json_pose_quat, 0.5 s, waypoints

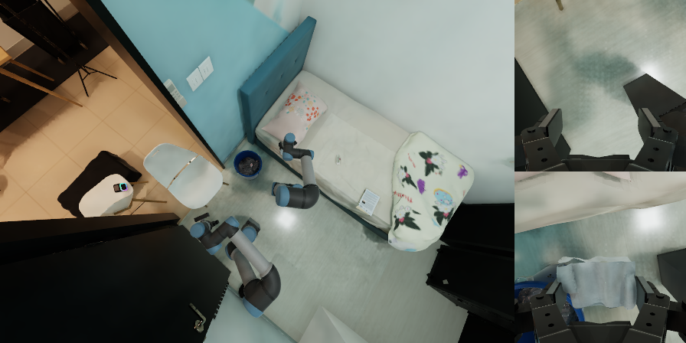R 335 -423 602, 0 1 -100, -100 0 0, 58. L 233 403 757, 0 0 -100, -29 -96 0, 66. Camera 113 84 1964, 17 -15 -97, -65 -76 1
{"right": {"position": [0.335, -0.423, 0.602], "rotation": [0.002, -0.708, 0.706, 0.002], "gripper": 0.058}, "left": {"position": [0.233, 0.403, 0.757], "rotation": [0.000, 0.989, -0.146, 0.000], "gripper": 0.066}}

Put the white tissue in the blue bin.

{"right": {"position": [0.476, -0.239, 0.508], "rotation": [0.000, -0.565, 0.825, -0.002], "gripper": 0.035}}
